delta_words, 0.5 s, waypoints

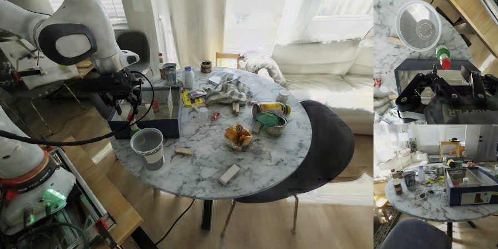R -240 378 493, 1 100 2, -100 1 2, 56. Camera 576, -4 68 74, 100 6 0

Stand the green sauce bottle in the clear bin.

R right 3 down 48 near 3 tipnear 1
